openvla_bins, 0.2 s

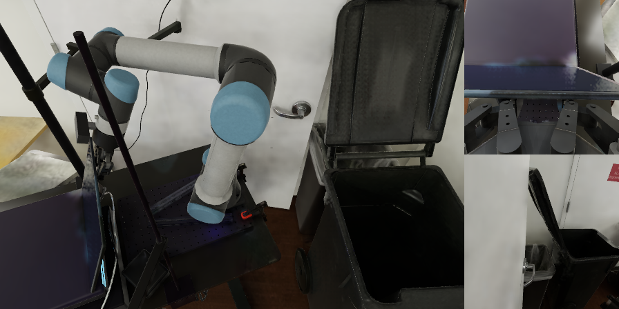R -374 39 844, -43 71 55, -38 -70 60, 45. Camera 1014, 0 -66 -75

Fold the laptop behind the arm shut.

120 128 123 128 128 128 135
